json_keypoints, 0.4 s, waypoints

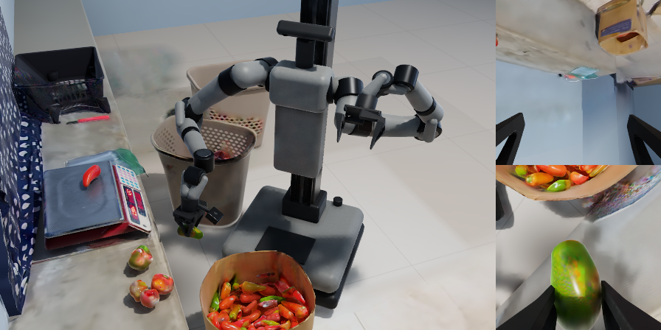R 473 -212 479, 8 -2 -100, 100 -6 8, 35. L 321 244 835, 77 -1 -64, 3 100 1, 89. Base. Camera 1562 448 1594, -76 -32 -56, -39 92 0
{"right": {"points": [463.6, -208.7, 598.7, 445.1, -210.0, 476.9, 500.3, -213.2, 481.2]}, "left": {"points": [228.1, 245.4, 911.7, 322.1, 298.2, 835.9, 319.0, 189.3, 834.6]}, "base": [0.0, 0.0, 0.000]}

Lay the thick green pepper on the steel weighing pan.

{"right": {"points": [487.2, -298.3, 698.2, 473.5, -300.7, 576.2, 524.6, -305.5, 581.5]}}
